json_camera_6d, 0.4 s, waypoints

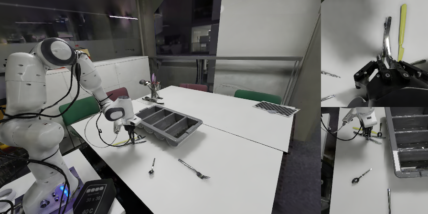R -195 248 982, 9 90 42, -30 -38 87, 24. Camera 650, -7 -90 -42
{"arm": {"position": [-0.195, 0.248, 0.982], "rotation": [-0.949, 0.204, -0.241, -0.304, -0.379, 0.874], "gripper": 0.024}}

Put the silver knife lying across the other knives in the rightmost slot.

{"arm": {"position": [-0.196, 0.260, 0.986], "rotation": [-0.951, 0.198, -0.236, -0.295, -0.372, 0.880], "gripper": 0.024}}
